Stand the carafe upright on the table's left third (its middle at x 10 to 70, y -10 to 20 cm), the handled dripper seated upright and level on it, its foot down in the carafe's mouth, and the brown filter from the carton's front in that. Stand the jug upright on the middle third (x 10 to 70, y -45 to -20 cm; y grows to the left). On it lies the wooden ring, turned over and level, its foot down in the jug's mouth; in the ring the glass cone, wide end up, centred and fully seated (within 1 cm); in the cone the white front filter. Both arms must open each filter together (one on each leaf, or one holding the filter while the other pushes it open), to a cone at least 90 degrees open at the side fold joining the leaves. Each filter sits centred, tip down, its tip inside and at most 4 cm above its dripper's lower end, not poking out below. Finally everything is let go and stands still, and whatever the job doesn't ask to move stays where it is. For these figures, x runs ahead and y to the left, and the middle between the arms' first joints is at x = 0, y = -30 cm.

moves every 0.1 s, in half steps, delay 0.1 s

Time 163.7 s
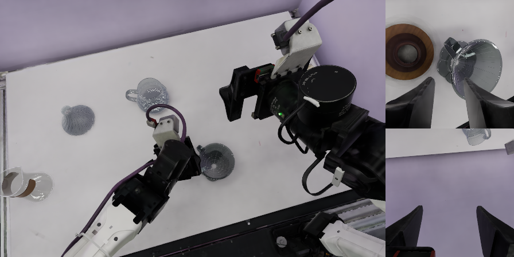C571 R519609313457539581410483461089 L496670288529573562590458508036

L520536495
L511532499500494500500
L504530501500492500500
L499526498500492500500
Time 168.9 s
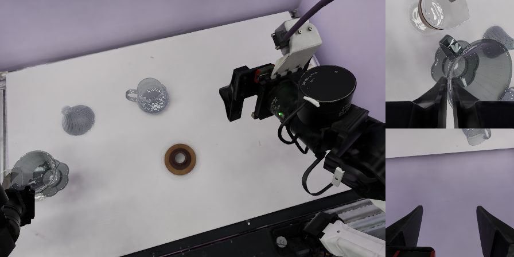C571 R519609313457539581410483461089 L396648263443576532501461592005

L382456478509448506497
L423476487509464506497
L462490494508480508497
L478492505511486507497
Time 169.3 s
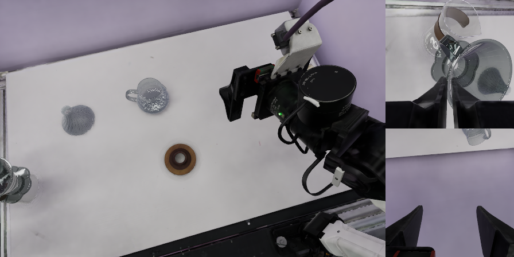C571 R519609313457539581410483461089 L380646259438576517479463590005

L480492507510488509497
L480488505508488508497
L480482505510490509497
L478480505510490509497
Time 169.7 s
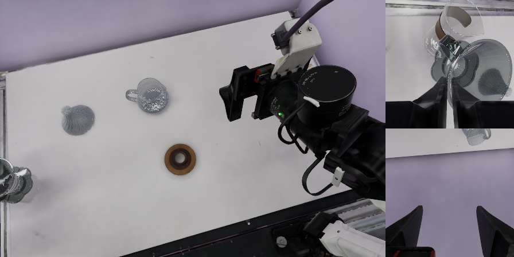C571 R519609313457539581410483461089 L380647259438576517479463590005

L480480505510490509497
L482480506510490509497
L484480506508490508497
L487484503507492506497
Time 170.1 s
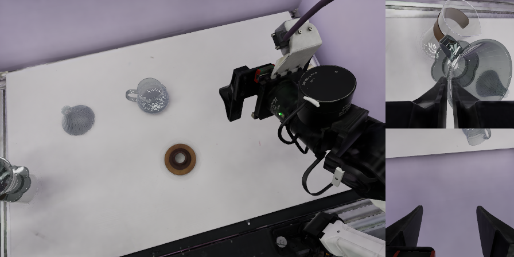C571 R519609313457539581410483461089 L379647259436575517478461589005

L491486502505496503497
L496490501
L498492501
L498492501
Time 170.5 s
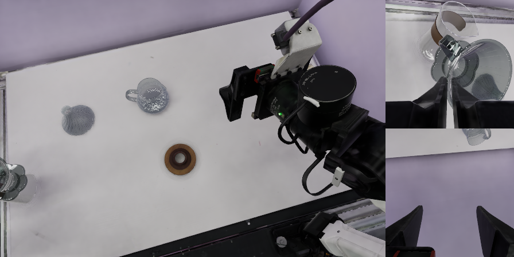C571 R519609313457539581410483461089 L378646259435574517476459588005

L500492500
L502494500
L502494500
L501494502
L501494502
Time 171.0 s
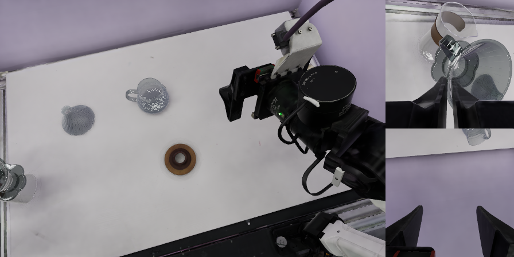C571 R519609313457539581410483461089 L377646259434573517476458588005

L501496502
hold
hold
hold
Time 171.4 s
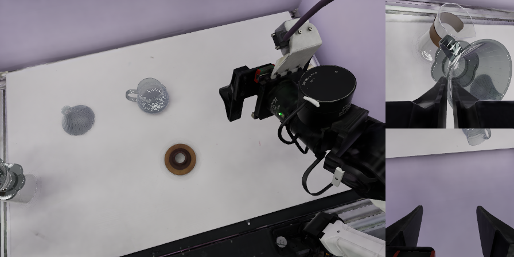C571 R519609313457539581410483461089 L377645260434573518476457587005

L502506500
L502512500
L502516500
L502522500
L502530500
L502536499
L505544497
L505544497495500497497
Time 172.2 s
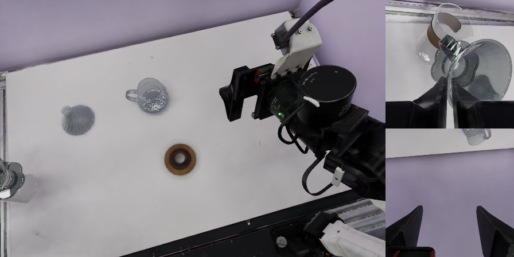C571 R519609313457539581410483461089 L377645260433572519477456587005

L505538497
L505530497
L503528495
L503528495
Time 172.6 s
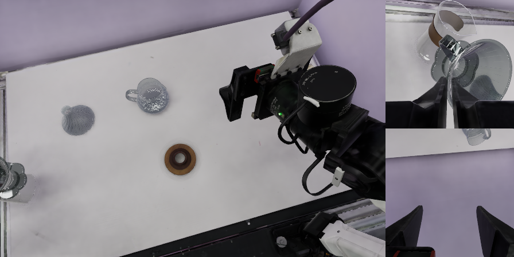C571 R519609313457539581410483461089 L377647260433572519477456587005

L503528495
L505528495
L505524495
L503514497
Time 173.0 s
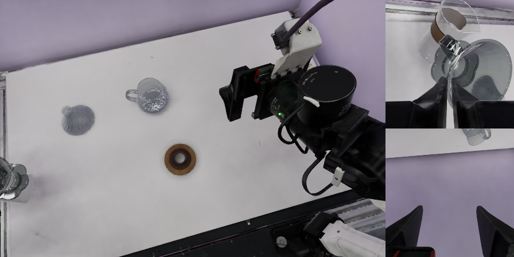C571 R519609313457539581410483461089 L377649260434573518476457587005

L500506498
hold
hold
hold
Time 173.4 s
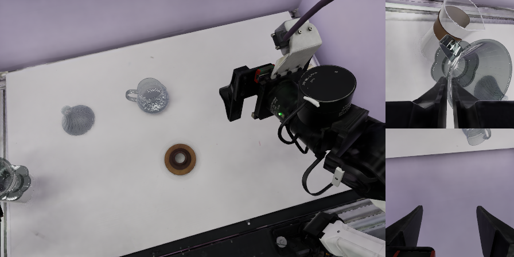C571 R519609313457539581410483461089 L377650259434573517476458588005

L498500500500500500525
L498500500500500500525
L500500500500500500521
L503502497
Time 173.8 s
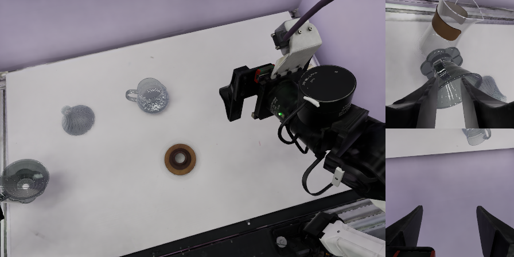C571 R519609313457539581410483461089 L377650260434573518476457587028

L503504497
L501504496
L503504497
L503504497
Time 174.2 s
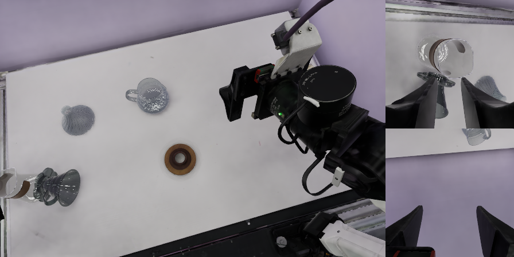C571 R519609313457539581410483461089 L377650260434573518476457587029

L503504497
L501502496
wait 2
L511504499490510506508
L517508496481518512508
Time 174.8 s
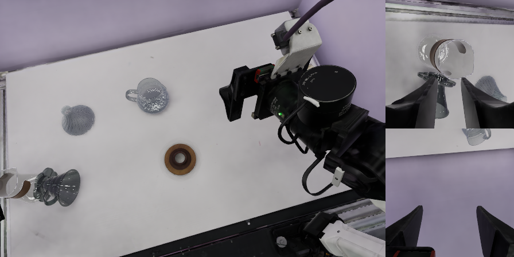C571 R519609313457539581410483461089 L377650260434573518476457587029

L528512495465532522506
L534514496457544530500
L536514495449550537500
L531512491448552541500
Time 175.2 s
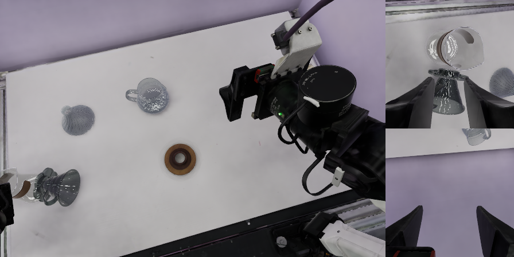C571 R519609313457539581410483461089 L383653259432571518493469595036

L528506495450552543500
L526506494450552543500
L526504496449552545500
L525504498449552545500
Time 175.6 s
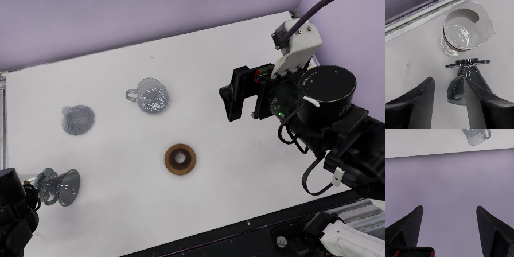C571 R519609313457539581410483461089 L390656258426563522524494597036

L525504498449552545500
L525504498449550545500
L527502499451550545500
L529502499451550545500
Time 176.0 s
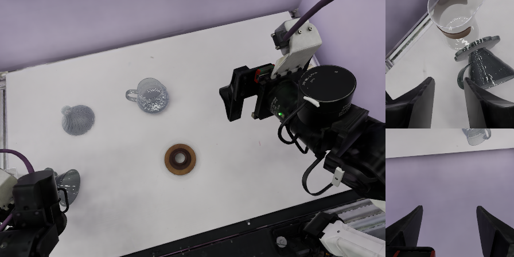C571 R519609313457539581410483461089 L396660258422556530549524584036

L529502501452550543500
L528502505452550543500
L526504513452550543500
L526506519452552543500
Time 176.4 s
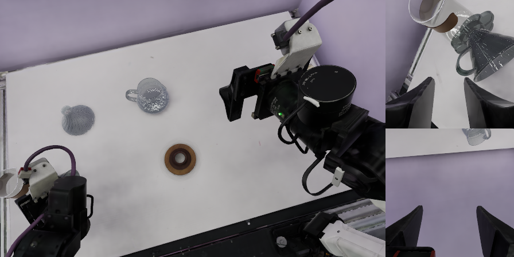C571 R519609313457539581410483461089 L403662258422550539562551559036

L526508529451552545500
L526512537449552545500
L523512549449552545500
L523512557452554543500
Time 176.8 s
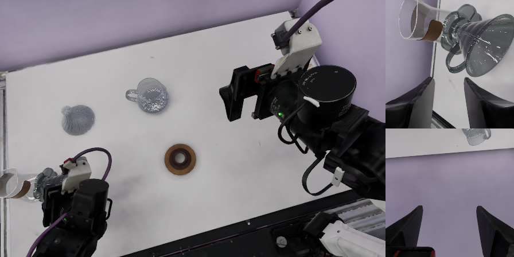C571 R519609313457539581410483461089 L407665261425546548562574526036

L520510561457550541500
L519510563460550537500
L518508558468542529500
L518506550476536521500
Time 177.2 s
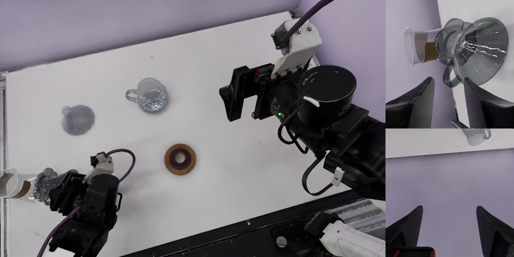C571 R519609313457539581410483461089 L409668267428544554550587495036

L515502537484524513500
L514502526492516506500
L512504519495510503500
L511504515498508501500
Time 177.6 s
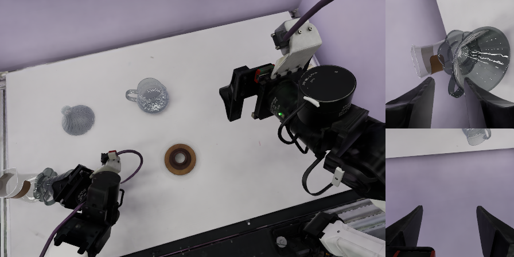C571 R519609313457539581410483461089 L410668271431544557542589483036

L511504513498506500500
L511504513498506500500
L510504511
L506502508
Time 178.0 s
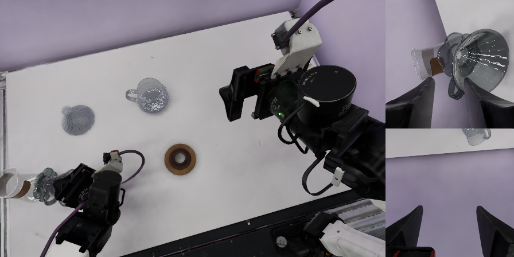C571 R519609313457539581410483461089 L411669272432544558541589481036

L504498507
L503496505
L501496502
L500496502
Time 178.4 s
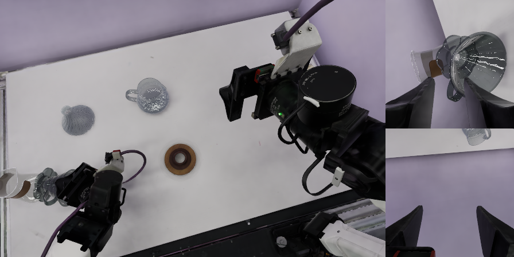C571 R519609313457539581410483461089 L411669272433545559541589480036

L500496502
L500496502
L500496502
hold
hold
hold
L500496502
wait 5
L489508503502498499500
L480516507504498499500
L477520509
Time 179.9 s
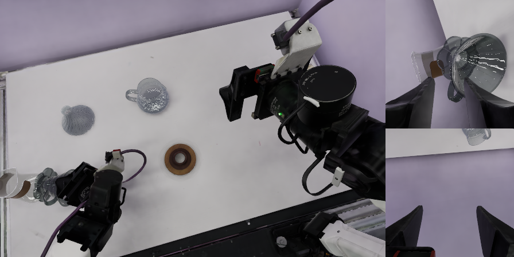C571 R519609313457539581410483461089 L411669273433544560542589481036

L474526504
L476532496
L479532493
L486530490
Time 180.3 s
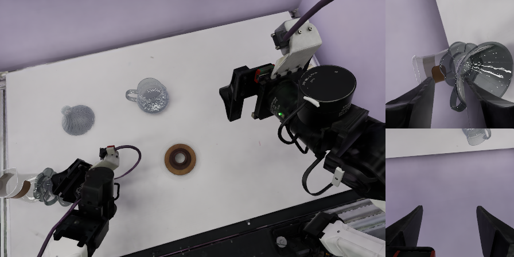C571 R519609313457539581410483461089 L408669275432542560543589485036

L486528490
L485530488496502501500
L479532486
L481532487
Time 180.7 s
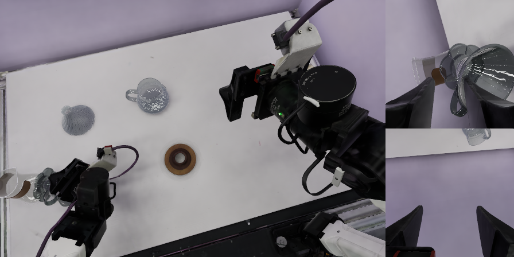C571 R519609313457539581410483461089 L406670276433542561543589485036

L488528489
L494524490
L497524489
L496524484494500500500
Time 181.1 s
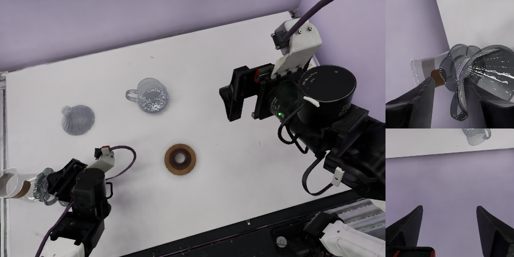C571 R519609313457539581410483461089 L404671276433542561542589486036

L496526484494500500500
L495522486494500500500
L498514491
L499504498
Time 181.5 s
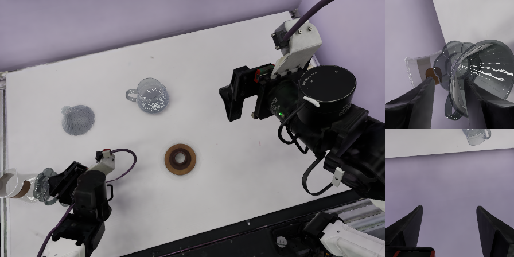C571 R519609313457539581410483461089 L404674274433543560542589483036

hold
hold
hold
L500500498500500500464
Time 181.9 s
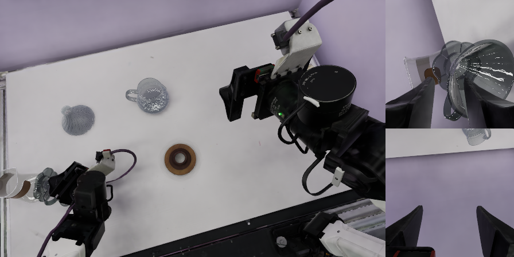C571 R519609313457539581410483461089 L404674274433543560542589483036

L500500500500500500464
L500498500500500500478
hold
hold
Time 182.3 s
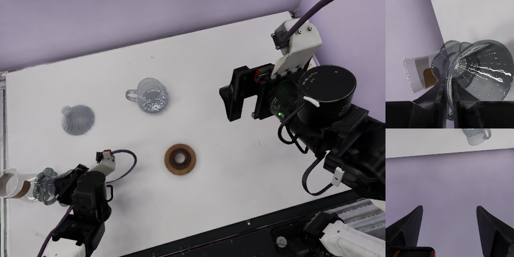C571 R519609313457539581410483461089 L404674274433544560542589483005

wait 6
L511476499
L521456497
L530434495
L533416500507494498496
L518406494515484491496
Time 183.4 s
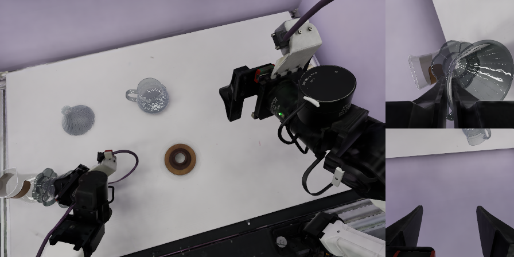C571 R519609313457539581410483461089 L407669274434545561542589481005

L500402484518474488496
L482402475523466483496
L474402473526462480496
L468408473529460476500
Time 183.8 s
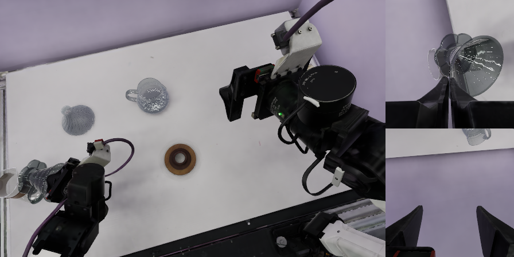C571 R519609313457539581410483461089 L408654274432543559549587494000

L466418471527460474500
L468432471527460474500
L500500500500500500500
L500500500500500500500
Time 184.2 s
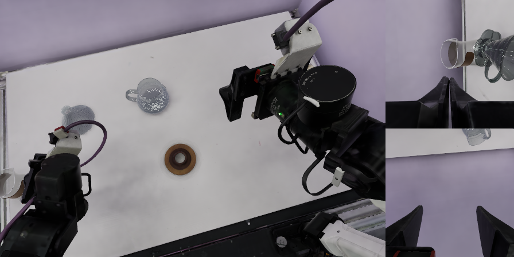C571 R519609313457539581410483461089 L403641272427543553558580516000

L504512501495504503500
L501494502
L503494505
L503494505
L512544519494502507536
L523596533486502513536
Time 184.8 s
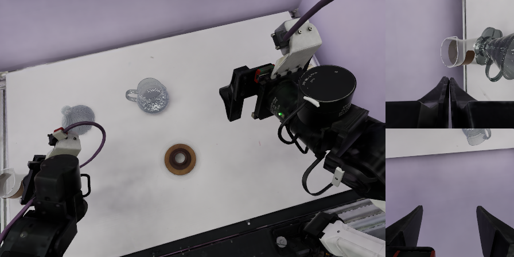C571 R519609313457539581410483461089 L403642272427543553557581514003

L528644542478502521530
L534670544473502524500
L521610532487500517500
L511542523505498512500
